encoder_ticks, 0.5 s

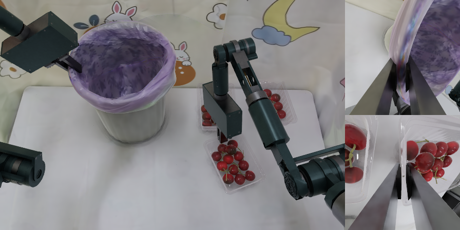R joints -37 105 75 -37 1 112 84, 500 -141 68, -31 -16 -94, -84 -42 35, 6. L joints -135 -98 96 -96 -30 125 -46, 555 264 277, 12 -46 -88, 23 -85 48, 8. Camera 63 -33 942, 49 5 -87, 10 -100 0
1630,3242,2900,1625,2063,3320,3003,6,517,934,3138,953,1708,3470,1529,8

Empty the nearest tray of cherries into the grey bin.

1691,3235,2898,1661,2116,3362,3066,4,519,956,3157,950,1680,3458,1511,3
